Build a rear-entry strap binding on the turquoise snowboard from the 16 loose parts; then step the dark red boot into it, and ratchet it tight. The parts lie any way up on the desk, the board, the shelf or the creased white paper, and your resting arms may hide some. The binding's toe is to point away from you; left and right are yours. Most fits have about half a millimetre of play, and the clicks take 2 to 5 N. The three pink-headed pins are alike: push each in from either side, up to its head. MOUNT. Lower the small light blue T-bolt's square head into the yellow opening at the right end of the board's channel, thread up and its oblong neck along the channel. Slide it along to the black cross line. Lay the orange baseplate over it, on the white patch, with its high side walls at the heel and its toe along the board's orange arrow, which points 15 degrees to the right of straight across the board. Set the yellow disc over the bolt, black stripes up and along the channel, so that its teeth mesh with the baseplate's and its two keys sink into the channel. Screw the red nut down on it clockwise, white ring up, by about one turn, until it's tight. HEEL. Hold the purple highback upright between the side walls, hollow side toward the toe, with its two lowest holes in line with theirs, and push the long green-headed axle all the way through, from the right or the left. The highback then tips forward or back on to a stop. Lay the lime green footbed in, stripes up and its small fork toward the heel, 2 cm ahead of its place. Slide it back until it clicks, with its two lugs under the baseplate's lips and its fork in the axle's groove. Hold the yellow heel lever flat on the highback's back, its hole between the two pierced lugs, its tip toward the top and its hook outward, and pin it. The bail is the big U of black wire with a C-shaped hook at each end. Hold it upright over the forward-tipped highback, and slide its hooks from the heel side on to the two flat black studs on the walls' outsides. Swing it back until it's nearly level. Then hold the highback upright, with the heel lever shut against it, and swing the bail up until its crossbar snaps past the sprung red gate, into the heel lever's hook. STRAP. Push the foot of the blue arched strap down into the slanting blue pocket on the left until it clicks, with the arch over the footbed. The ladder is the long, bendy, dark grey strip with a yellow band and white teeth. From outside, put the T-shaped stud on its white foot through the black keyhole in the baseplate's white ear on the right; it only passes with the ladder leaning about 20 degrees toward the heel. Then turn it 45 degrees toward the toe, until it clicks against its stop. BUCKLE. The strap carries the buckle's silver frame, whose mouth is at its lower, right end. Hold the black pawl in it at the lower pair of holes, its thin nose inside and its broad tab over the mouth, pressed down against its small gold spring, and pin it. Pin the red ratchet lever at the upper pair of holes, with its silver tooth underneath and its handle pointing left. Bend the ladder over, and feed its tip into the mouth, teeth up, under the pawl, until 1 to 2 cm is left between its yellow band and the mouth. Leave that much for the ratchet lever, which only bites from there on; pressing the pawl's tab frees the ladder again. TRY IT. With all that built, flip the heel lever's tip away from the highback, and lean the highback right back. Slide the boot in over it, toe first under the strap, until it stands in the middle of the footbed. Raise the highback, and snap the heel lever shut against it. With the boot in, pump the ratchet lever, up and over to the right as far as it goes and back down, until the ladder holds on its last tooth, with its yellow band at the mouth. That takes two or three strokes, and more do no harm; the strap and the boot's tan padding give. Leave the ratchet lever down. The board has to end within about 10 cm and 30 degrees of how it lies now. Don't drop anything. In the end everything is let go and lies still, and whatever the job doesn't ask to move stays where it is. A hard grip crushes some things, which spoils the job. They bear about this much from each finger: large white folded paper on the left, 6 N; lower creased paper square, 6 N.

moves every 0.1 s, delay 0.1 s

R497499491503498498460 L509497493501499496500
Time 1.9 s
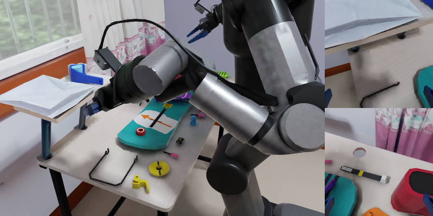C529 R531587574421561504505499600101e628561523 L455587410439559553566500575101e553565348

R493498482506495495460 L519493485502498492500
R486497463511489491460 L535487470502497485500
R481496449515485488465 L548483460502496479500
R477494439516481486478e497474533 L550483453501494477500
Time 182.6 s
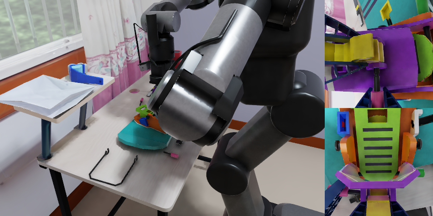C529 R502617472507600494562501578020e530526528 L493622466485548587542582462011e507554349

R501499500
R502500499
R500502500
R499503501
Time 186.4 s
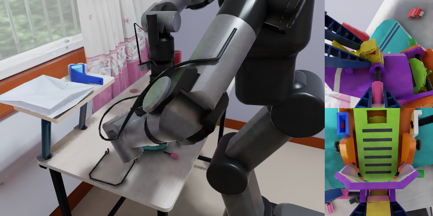C529 R502617472506600494562501578020e530526528 L495620464537519591546582464012e504563363

L500500500500500501490
L500500500500500500490
L500500500500500500490
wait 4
L501500501
L503500503
L504500504
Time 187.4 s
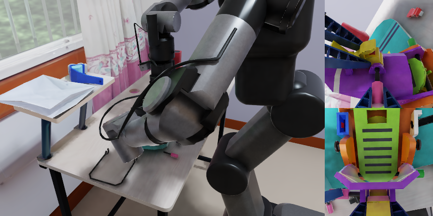C529 R502617472506600494562501578020e530526528 L495620464537520591545582464011e504563363

L504500504
L504500505
L504500504
L504500504
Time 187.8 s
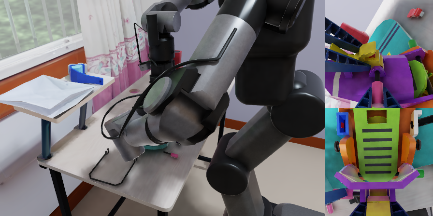C529 R502617472506600494562501578020e530526528 L495620465536520591545582464011e504563362

L504500505
L505499506
L505499505
L500500500500500500490
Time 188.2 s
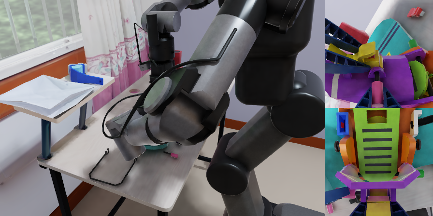C529 R502617472506600494562501578020e530526528 L496621465536520591545582464011e505563362

hold
hold
hold
R500500500500500500514 L501499500
L501498500
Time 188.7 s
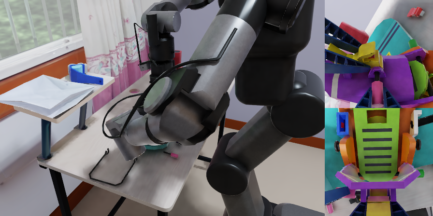C529 R502617472506600494562501578022e530526528 L496621466536520591545582464011e505563362

R501500499500500500494 L502498501
R501500500500500500487 L503499502
R501500500500500500492 L504499503
L504499504
